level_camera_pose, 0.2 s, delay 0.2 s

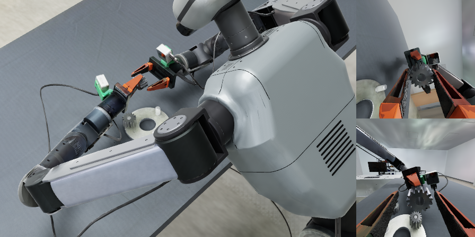R -99 1074 1067, -73 -19 -65, -66 0 75, 63. L -113 1073 1062, 61 -7 79, 20 -95 -23, 42. Camera 1218, 0 76 65, 100 0 0
R475768517427481435434500575063 L472768516561493579520405477042

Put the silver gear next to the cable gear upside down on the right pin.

R475769518426482436435500576000 L472768515561493579520405476000
